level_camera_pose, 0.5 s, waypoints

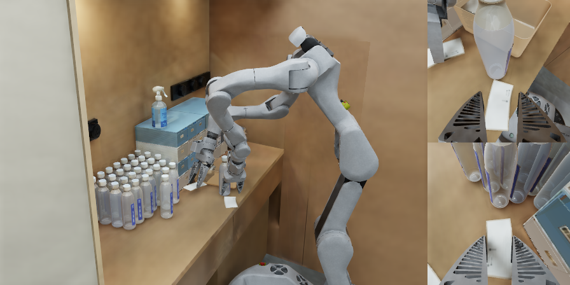R -96 928 1954, -34 89 -31, -65 1 76, 52. L 82 938 1878, -10 88 46, 98 0 21, 75. Camera 991, 0 34 94, 100 0 0
R476732739466589469435501576052 L520734719490588546598500521075

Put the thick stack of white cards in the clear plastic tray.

R479713754470588464422500563047 L520734719490588546598500521076
